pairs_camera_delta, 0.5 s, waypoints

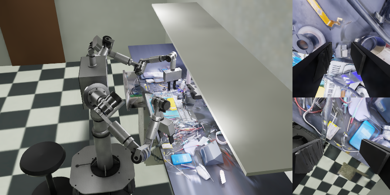R 120 242 1607, 24 76 60, 69 31 -66, 72. L 210 -81 2251, 0 83 56, 93 -21 31, 37. Camera 1218, 0 -83 -56

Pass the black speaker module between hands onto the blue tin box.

R: position x=+0 y=+0 z=+0 rotation rx=+0.0 ry=+0.0 rz=+0.1 | L: position x=+1 y=+7 z=+5 rotation rx=+0.0 ry=+0.0 rz=+0.1 grip=+1
